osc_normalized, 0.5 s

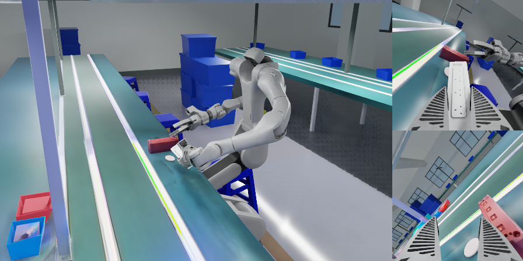R 390 -202 139, 95 27 -18, 4 -65 -76, 95. L 410 74 95, -10 -92 -38, -88 -9 46, 52. Camera 905 1630 832, -32 -88 -34, -94 34 0

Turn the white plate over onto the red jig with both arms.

[0.067, 0.140, -0.002, 0.425, -0.081, -0.016, -0.58, 0.111, -0.321, 0.120, -0.232, 0.418, 0.324, 0.82]
